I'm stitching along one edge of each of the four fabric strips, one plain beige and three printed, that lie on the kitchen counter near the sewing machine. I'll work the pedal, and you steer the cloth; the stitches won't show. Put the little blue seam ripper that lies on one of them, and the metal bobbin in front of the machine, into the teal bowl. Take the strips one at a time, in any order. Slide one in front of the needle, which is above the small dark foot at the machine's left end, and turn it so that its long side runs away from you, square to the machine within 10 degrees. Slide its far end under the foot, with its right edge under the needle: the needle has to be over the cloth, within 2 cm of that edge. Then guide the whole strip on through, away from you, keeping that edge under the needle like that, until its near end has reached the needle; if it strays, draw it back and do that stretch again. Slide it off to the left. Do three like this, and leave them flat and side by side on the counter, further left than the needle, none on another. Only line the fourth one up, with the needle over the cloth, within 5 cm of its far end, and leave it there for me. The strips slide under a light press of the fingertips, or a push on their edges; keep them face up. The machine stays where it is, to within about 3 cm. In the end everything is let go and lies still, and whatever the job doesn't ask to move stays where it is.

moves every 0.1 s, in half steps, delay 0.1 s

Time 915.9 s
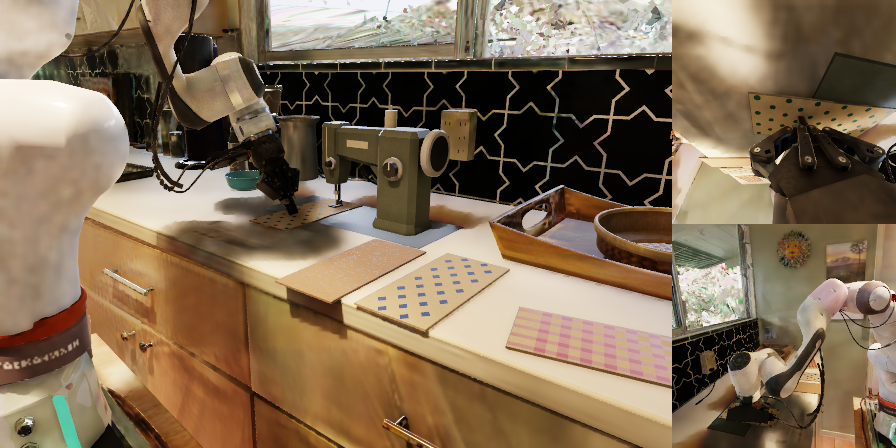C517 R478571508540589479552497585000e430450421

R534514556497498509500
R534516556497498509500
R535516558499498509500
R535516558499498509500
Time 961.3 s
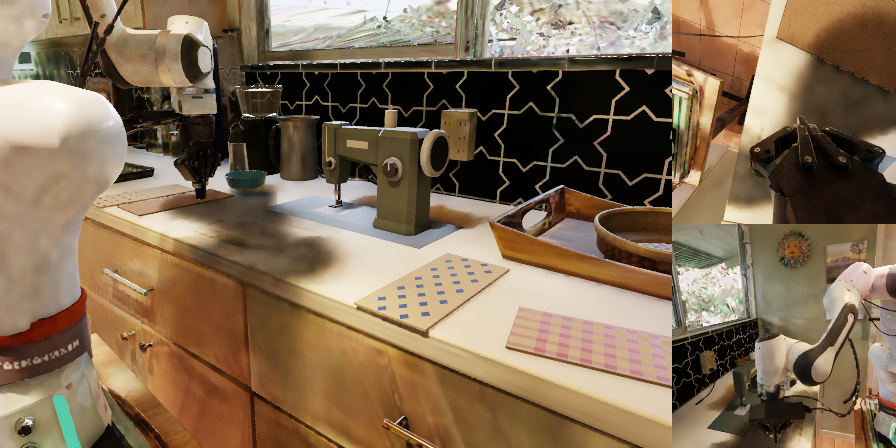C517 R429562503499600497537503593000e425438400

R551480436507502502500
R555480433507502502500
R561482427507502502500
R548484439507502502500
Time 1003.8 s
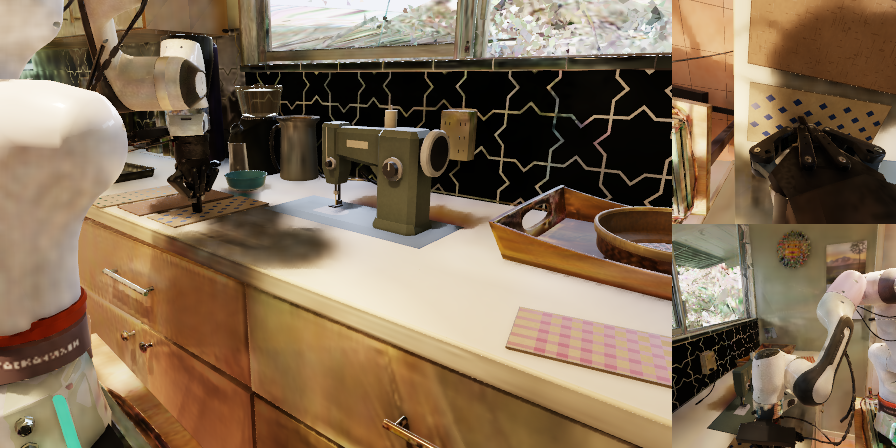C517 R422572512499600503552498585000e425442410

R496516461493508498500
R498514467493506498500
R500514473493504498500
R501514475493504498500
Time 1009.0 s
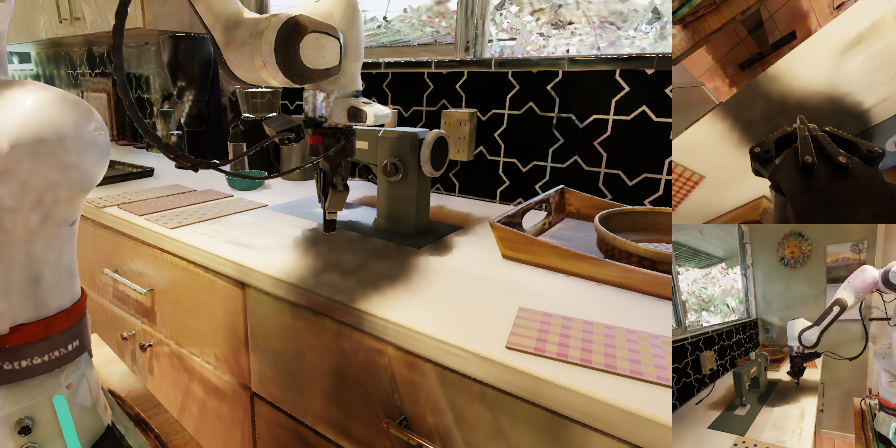C517 R499561445497600499471500596000e431432373

R574472461503480495500
R579474459503478495500
R585476457501476496500
R594476450501474496500
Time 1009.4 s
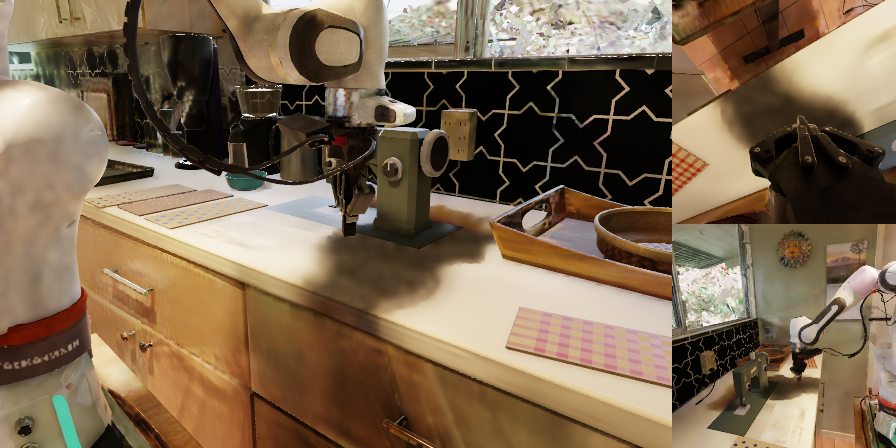C517 R507560438497600500462499592000e432433371

R583480462500480494500
R586482459500480494500
R588484458501478496500
R598484451499474496500
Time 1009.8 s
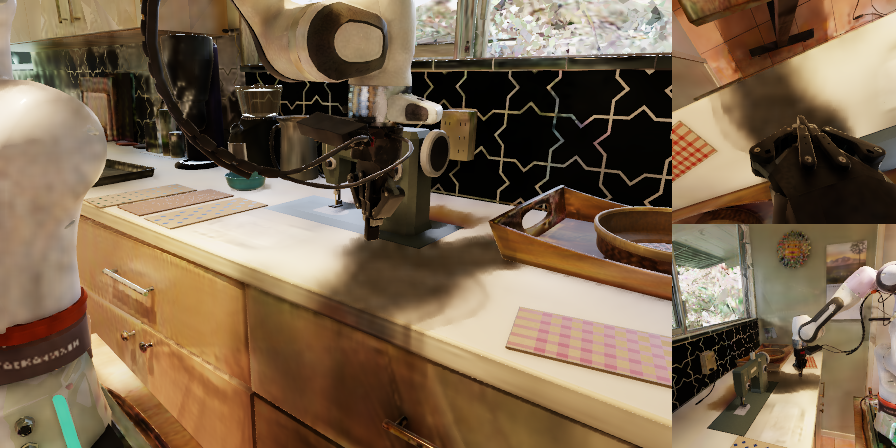C517 R516560430498600501452498588000e433433372

R584484461499480496500
R585484463501480496500
R587484463501478498500
R597484455503476497500
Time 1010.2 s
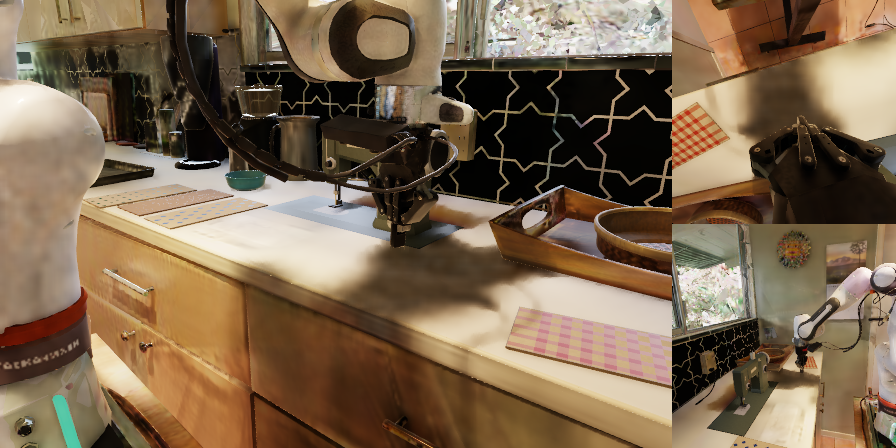C517 R525559423499600499443500582000e436433374

R584484466501482498500
R586486461501482498500
R590486460501478498500
R599486453501476498500
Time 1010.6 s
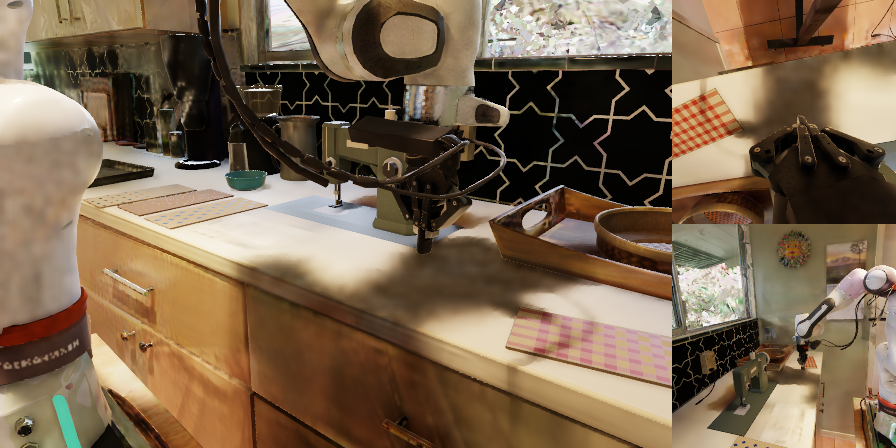C517 R534559416498600500435499576000e440434377

R587486463501480496500
R590486460501480496500
R592486459501478496500
R600484450501476496500
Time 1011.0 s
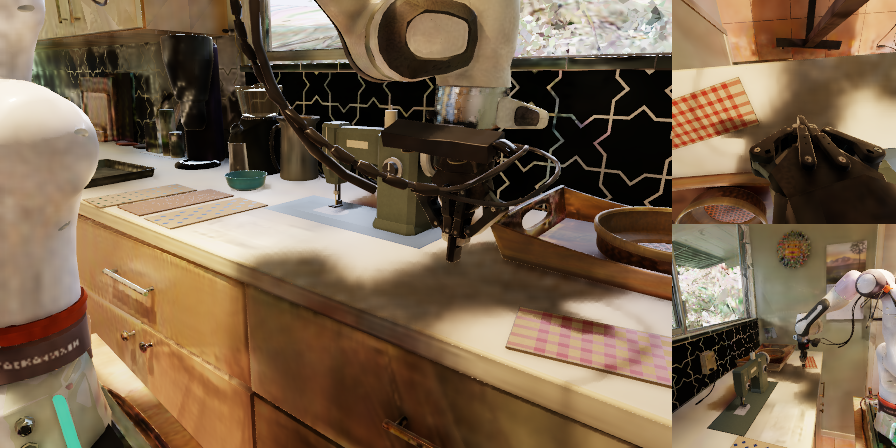C517 R543559409498600500428499569000e444436381

R586484461501482496500
R590486458501480496500
R593486457501478496500
R604486449501474496500
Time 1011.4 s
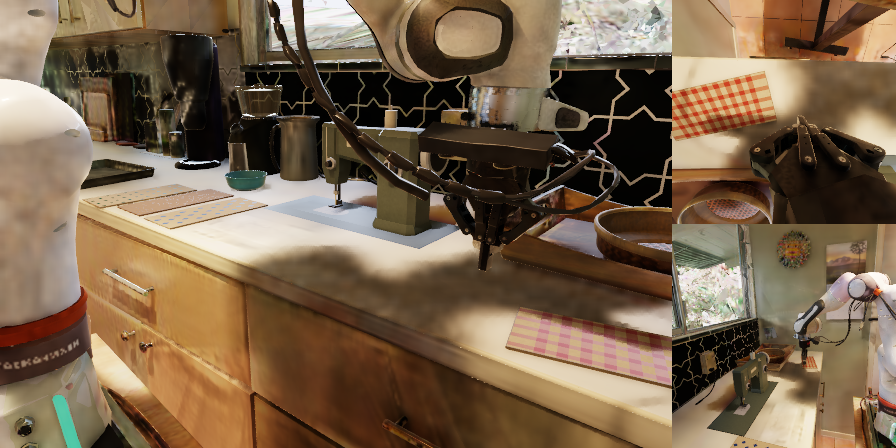C517 R552559402498600500422499562000e449438384

R590486460499480496500
R591488457499480496500
R596488458501478496500
R602488452501474496500
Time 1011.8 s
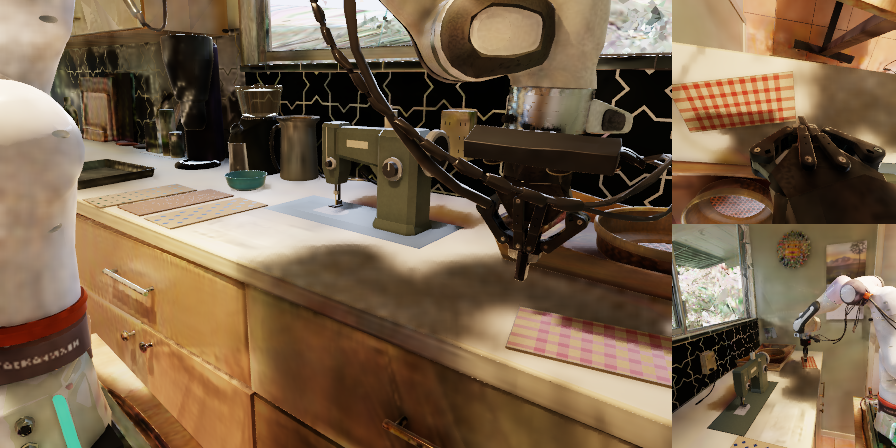C517 R561560394498600499416499554000e455442387

R589488462501480496500
R592490459501480496500
R596490460501478496500
R605488453501474496500
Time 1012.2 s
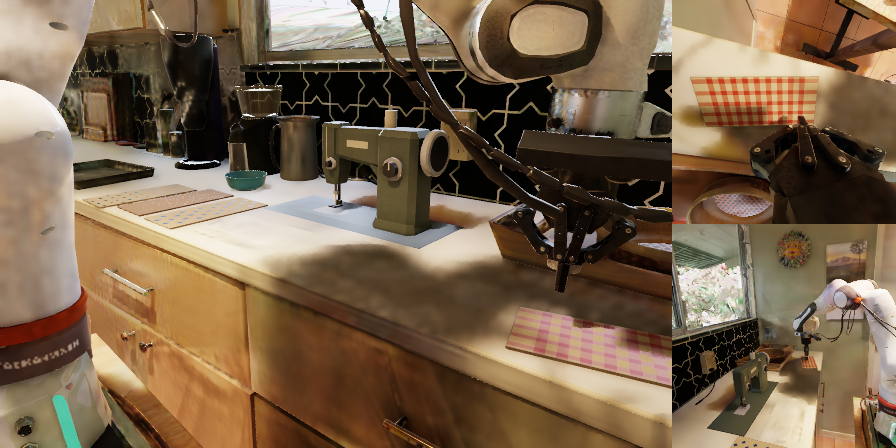C517 R570560387498600499411499545000e462446389

R589488462501480496500
R592488459501478496500
R596490458503476495500
R601488454503474495500
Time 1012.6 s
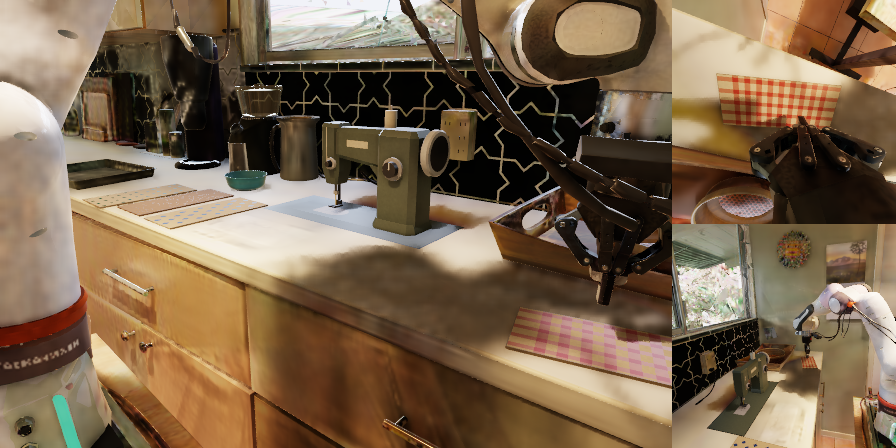C517 R579560379498600499407498536000e470451389

R591488462503480495500
R584494466501482496500
R578500474501484496500
R573500480501484496500
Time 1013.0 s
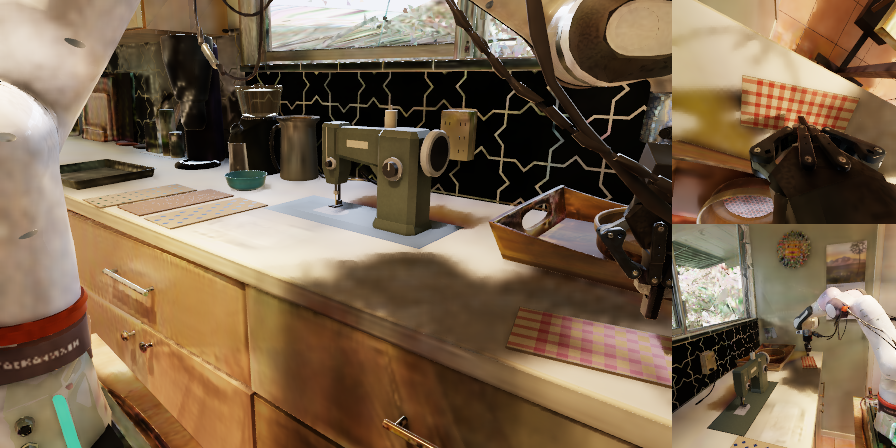C517 R587561373498600499404498528000e477456387

R567500481503486495500
R562498483503488495500
R551492490502490493500
R542494495502494493500
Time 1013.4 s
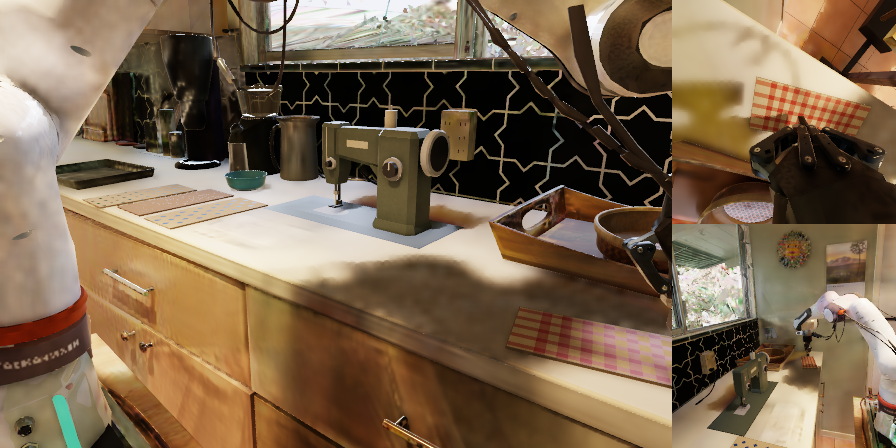C517 R592563369497600499403498523000e481461386

R536496501502494493500
R533500505503496495500
R534502502502496493500
R534504500504496493500
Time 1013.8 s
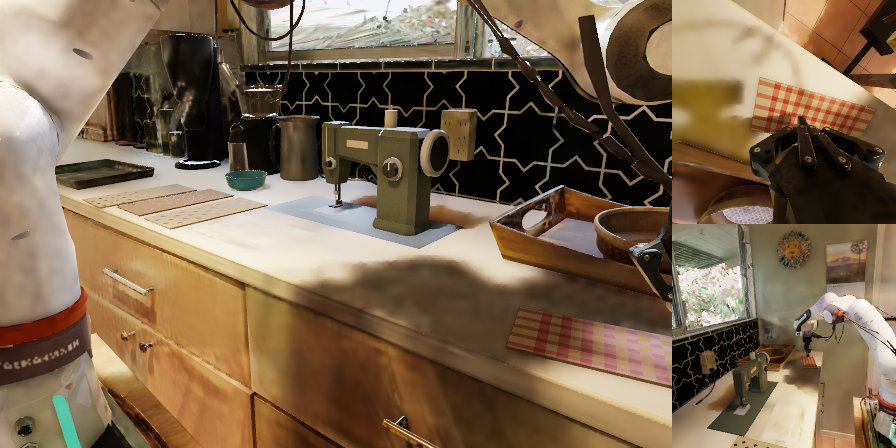C517 R593565369497600498402497521000e483463386

R535498500504496493500
R535492500503496491500
R537488499501496491500
R536484501501496491500
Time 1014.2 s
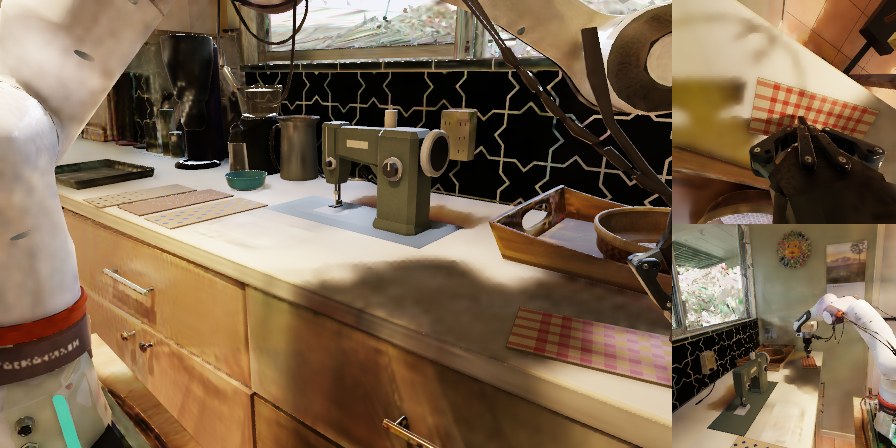C517 R593567369496600499402496521000e484464386

R536484501501496491500
R535484500501498491500
R529488499501498491500
R523494499502498493500
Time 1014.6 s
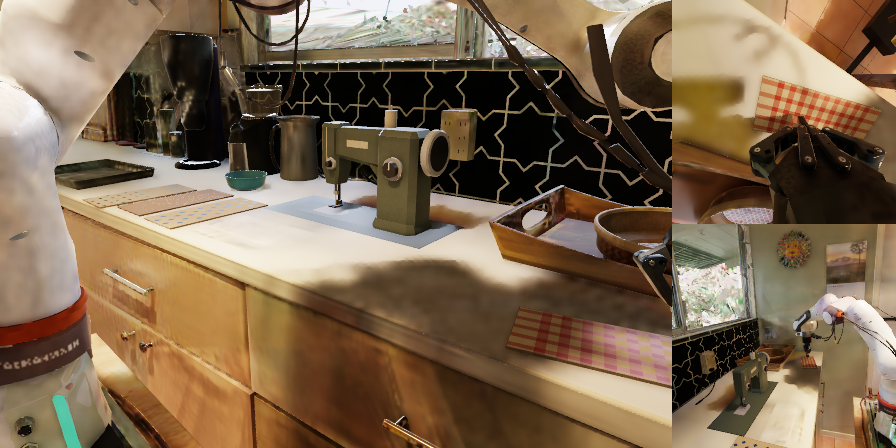C517 R595566369498600499402498520000e484464386

R513500500
R506502500
hold
hold
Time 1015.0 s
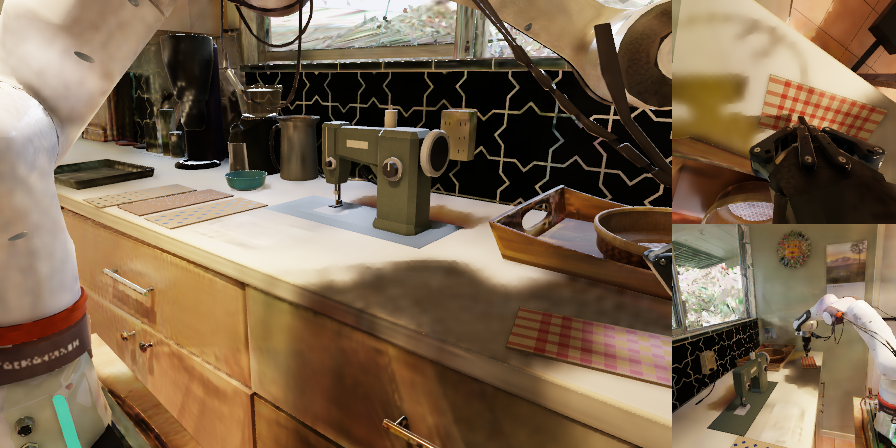C517 R598565369500600500402500519000e484465385

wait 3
R498512499
R499530498
R499544496
R498556494
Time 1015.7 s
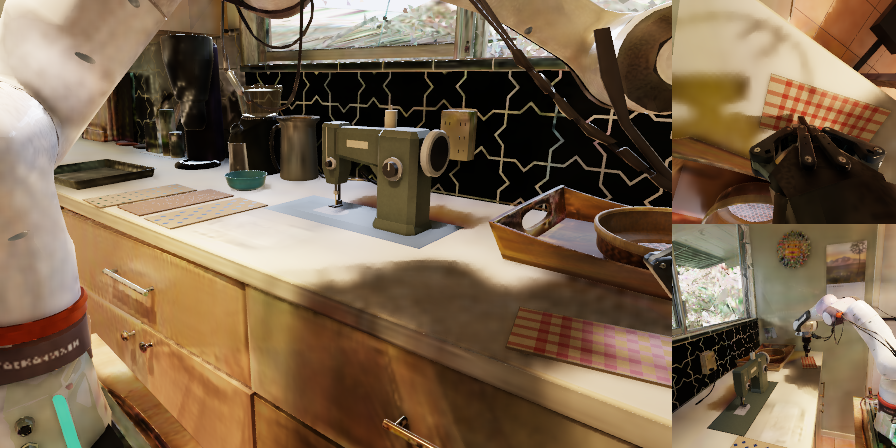C517 R598567369500600500402500519000e485465385

R496554495
R495546497
R493536498
R493538498
